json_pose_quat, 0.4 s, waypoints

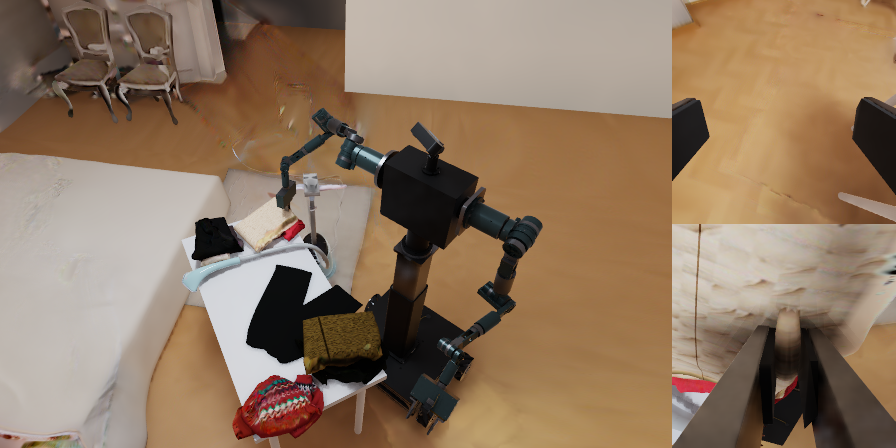R 63 -820 93, 5 1 -100, -95 -32 -5, 9. L 603 414 185, 75 1 -66, 1 -100 0, 80. Base. Head -29 49. Camera 1290 618 1845, -53 -47 -71, -66 75 0
{"right": {"position": [0.063, -0.820, 0.093], "rotation": [0.020, -0.812, 0.583, -0.015], "gripper": 0.009}, "left": {"position": [0.603, 0.414, 0.185], "rotation": [0.004, -0.910, -0.005, -0.414], "gripper": 0.080}, "base": [0.000, 0.000, 0.000], "head": [-0.498, 0.850]}

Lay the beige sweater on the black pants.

{"right": {"position": [0.069, -0.817, 0.132], "rotation": [0.023, -0.812, 0.583, -0.017], "gripper": 0.000}, "left": {"rotation": [0.004, -0.910, -0.006, -0.414]}, "head": [-0.497, 0.849]}
